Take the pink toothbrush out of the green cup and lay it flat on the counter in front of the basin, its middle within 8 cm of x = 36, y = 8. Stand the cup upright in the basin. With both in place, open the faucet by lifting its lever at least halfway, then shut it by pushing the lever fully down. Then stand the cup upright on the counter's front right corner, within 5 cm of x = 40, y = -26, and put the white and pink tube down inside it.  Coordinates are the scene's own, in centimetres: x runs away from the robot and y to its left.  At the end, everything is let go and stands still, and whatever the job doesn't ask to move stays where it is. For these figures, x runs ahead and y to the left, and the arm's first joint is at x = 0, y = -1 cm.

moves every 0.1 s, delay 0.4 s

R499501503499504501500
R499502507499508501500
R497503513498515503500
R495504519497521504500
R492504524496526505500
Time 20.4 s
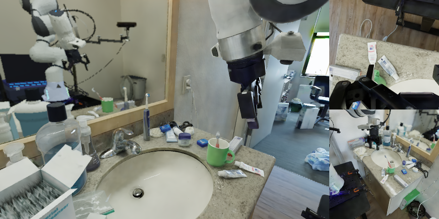C519 R562541350542591507452528417088e622434277

R491505527495528505500
R490505528494529505500
R490505528494530504500
R490504527494530504500
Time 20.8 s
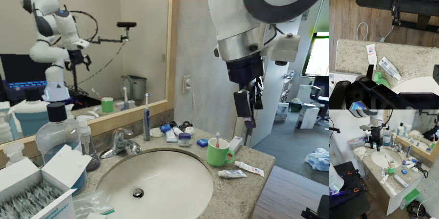C519 R562543354538592497436524427088e619434282

R490504526494530503500
R491503525494529503500
R491502525494529503500
R491502525494529503500
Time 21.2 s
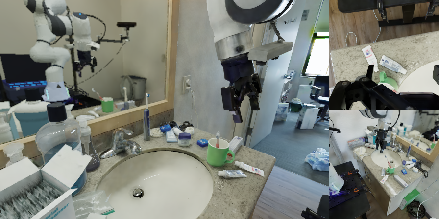C519 R560545362529594483416517448088e615435289

R491501525494529504500
R491501526494529504500
R492501526494529504500
R492502526494529504500
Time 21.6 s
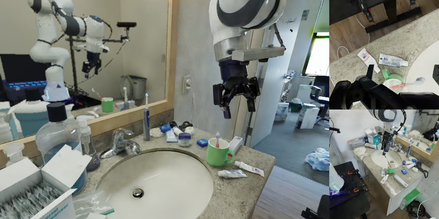C519 R558547369518594472404510473088e611436297

R491502526494529504500
R491502525494527503500
R491502524495524503500
R492501519496519502500
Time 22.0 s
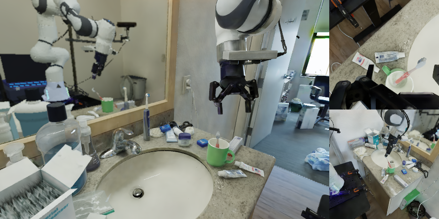C519 R557548375506594465400505497088e609438302

R493500517497516502500
R493499515497514502500
R493499514498514502500
R494499512499510501500
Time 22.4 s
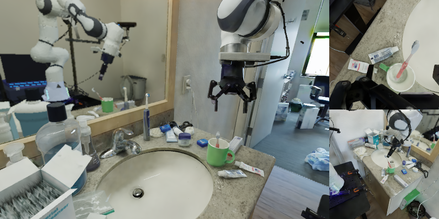C519 R556550381493592461402502521088e609440307

R495499512499509501500
R494499512499509502500
R495499512499509502500
R496500511499508501500
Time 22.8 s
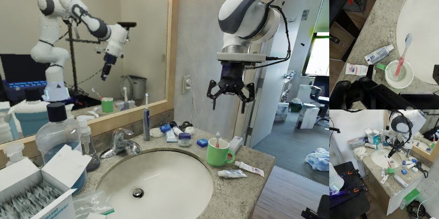C519 R555550384487591460405501532088e608440310

R496499510499507501500
R496499509499505501500
R496499507500504501500
R496498507500503500500
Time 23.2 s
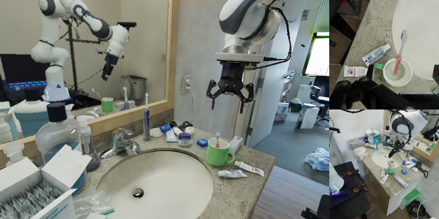C519 R554551385484590460407500538088e608441310

R496498506500503500500
R496498506500503500500
R497499505
R498499503
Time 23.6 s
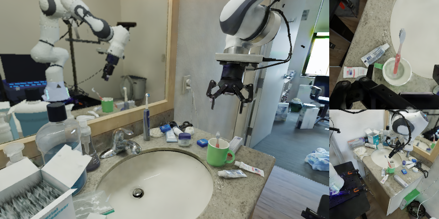C519 R554551386483590460408500540088e608441311

hold
hold
hold
hold
